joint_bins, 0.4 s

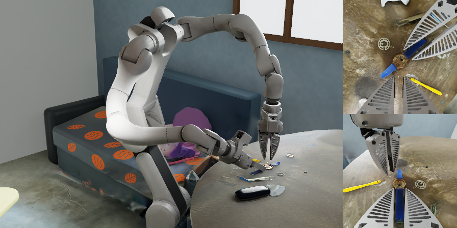R joints -83 -36 -4 -115 11 -30 46, 486 -86 16, 46 70 -54, 83 -55 0, 25. L joints -34 -3 130 -69 -90 57 -27, 500 -3 33, -1 2 -100, -96 -27 0, 20. Camera 785 -1754 819, -36 87 -33, 92 39 0

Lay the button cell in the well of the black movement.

128 128 128 128 128 128 128 54 129 128 129 128 130 126 126 45
